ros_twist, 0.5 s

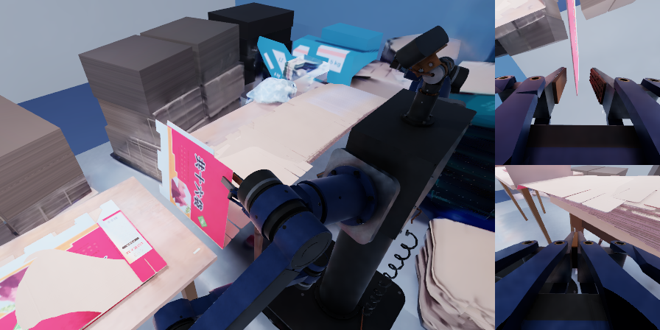R 242 -197 37, 61 61 -50, 71 -70 1, 0. L 302 277 296, 99 -4 15, 0 96 27, 34. Camera -173 690 887, 53 -55 -65, -71 -70 0

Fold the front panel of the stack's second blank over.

right_twist: {linear: {x: 0.000, y: 0.000, z: 0.000}, angular: {x: 0.00, y: 0.00, z: 0.00}}
right_gripper: {position: 0.000}
left_twist: {linear: {x: 0.002, y: -0.008, z: -0.235}, angular: {x: 0.54, y: 0.24, z: 0.10}}
left_gripper: {position: 0.036}
